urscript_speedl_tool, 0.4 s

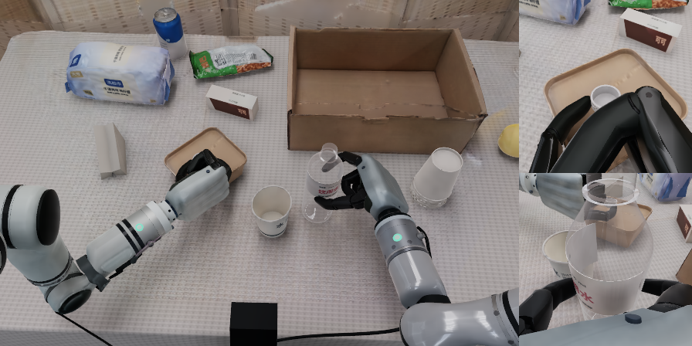R 86 628 385, -89 36 27, 29 -1 96, 55, tips -1 97 122, -13 140 143, -18 80 87, -32 84 75, -49 86 65. L -135 658 462, -15 55 82, 98 0 18, 26, tips 16 95 117, 41 119 142, 31 82 79, 47 86 69, 60 82 58. Camera 729, -3 84 55, 100 4 0

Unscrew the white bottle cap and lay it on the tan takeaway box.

speedl(in_tool([0.000, 0.000, 0.000, 0.00, 0.00, 0.00]), a=5) # right
rq_move(231) # right
set_thumb([0.000, 0.000, 0.000]) # right
set_index([0.000, 0.000, 0.000]) # right
set_middle([0.000, 0.000, 0.000]) # right
set_ring([0.000, 0.000, 0.000]) # right
set_little([0.000, 0.000, 0.000]) # right
speedl(in_tool([-0.005, -0.001, 0.003, 0.00, 0.00, 0.00]), a=5) # left
rq_move(255) # left
set_thumb([0.000, 0.000, 0.000]) # left
set_index([0.000, 0.000, 0.000]) # left
set_middle([0.000, 0.000, 0.000]) # left
set_ring([0.000, 0.000, 0.000]) # left
set_little([0.000, 0.000, 0.000]) # left
